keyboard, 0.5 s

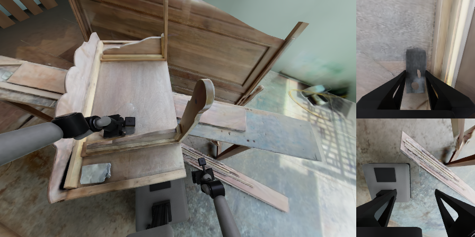R 224 763 -68, -2 98 18, 99 -1 16, 89. L -238 547 154, 19 98 3, 15 0 -99, 44. Base. Camera 586, 9 91 39, 100 -10 0

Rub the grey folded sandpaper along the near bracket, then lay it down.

L> a69 s10 j1 x44
